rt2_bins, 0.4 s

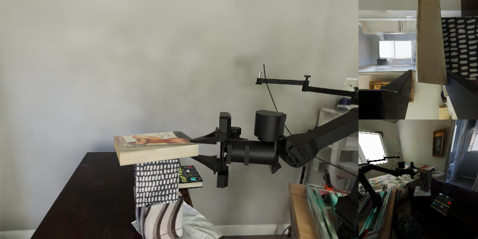R 444 157 284, 98 17 -6, -6 0 -100, 34. Camera 294 674 506, 34 -90 -26, -93 -37 5

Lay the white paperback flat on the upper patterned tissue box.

0 128 128 132 128 124 129 157
